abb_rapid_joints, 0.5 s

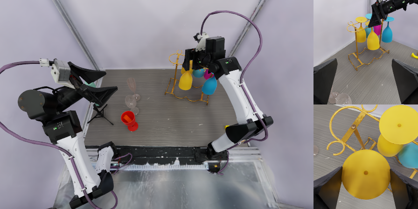R joints 17 92 109 -45 -4 3, 423 -161 368, 81 32 -48, 33 -94 -7, 75. L joints 23 46 76 -2 74 -27, 188 201 510, 61 -79 12, -79 -61 0, 87. Camera -112 13 855, 49 2 -87, 0 -100 -3
T_ROB_R: MoveAbsJ [16.9,92.5,108.8,-45.3,-3.6,2.6], vmax, fine, tool0;
T_ROB_R: g_MoveTo 74.8;
T_ROB_L: MoveAbsJ [23.0,46.1,75.6,-1.9,73.7,-26.7], vmax, fine, tool0;
T_ROB_L: g_MoveTo 86.5;

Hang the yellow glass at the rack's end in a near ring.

T_ROB_R: MoveAbsJ [14.0,96.6,112.3,-49.8,-8.5,4.2], vmax, fine, tool0;
T_ROB_R: g_MoveTo 33.6;
T_ROB_L: g_MoveTo 87.0;
